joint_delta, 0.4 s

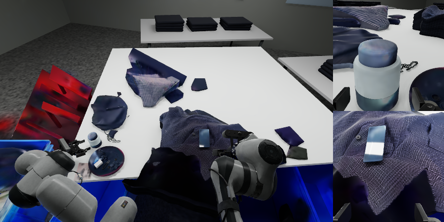R joints -5 -63 -6 -160 1 123 -10, 348 -261 395, 46 3 -89, 1 -100 -3, 89. L joints 66 55 -7 -87 -65 101 138, 515 628 68, 73 -62 -31, -64 -77 4, 89. Camera -61 8 1096, 69 5 -72, 9 -100 2

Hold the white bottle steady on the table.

R500500500500500500500501 L514502488497467504529501
